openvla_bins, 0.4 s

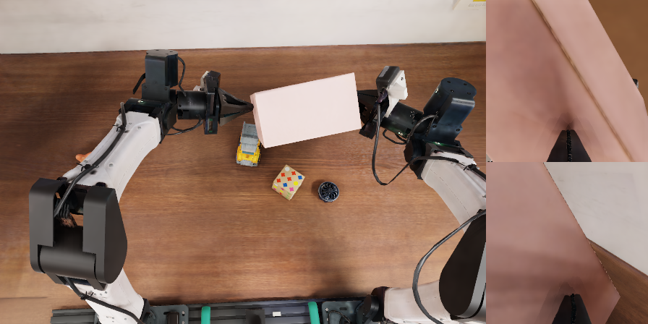R 215 -139 658, -80 -49 34, 59 -76 27, 0. L 10 -113 655, 97 -1 22, 15 -73 -67, 0. Camera 788, 0 -37 -93

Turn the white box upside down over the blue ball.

144 106 137 181 143 120 0 145 113 134 182 117 146 0
